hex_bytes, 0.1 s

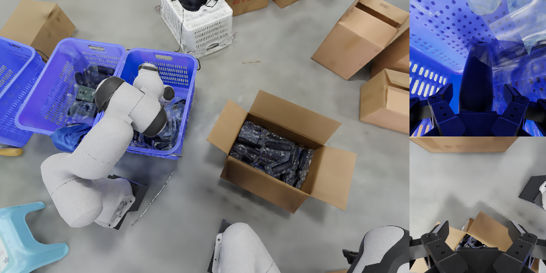R 474 647 -142, 2 100 -1, -99 2 -12, 85. L -348 1024 664, -52 71 48, -68 0 -73, 73. Camera 1134, 0 94 33, 100 0 0

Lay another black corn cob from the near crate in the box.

800800800800800800003805800821800800800312
